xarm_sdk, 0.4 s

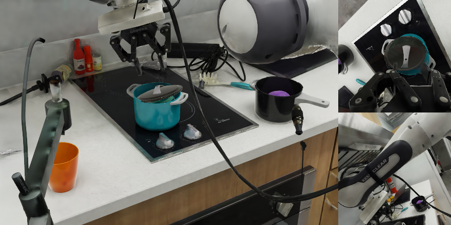R 736 220 149, 2 -26 -96, 24 94 -25, 50. Camera -276 404 599, 85 -19 -48, -22 -98 0
arm.set_servo_cartesian([736.0, 219.6, 148.5, -165.4, 4.9, 166.8])
arm.set_gripper_position(485)

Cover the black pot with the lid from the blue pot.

arm.set_servo_cartesian([734.3, 219.5, 147.7, -165.8, 4.6, 166.7])
arm.set_gripper_position(481)
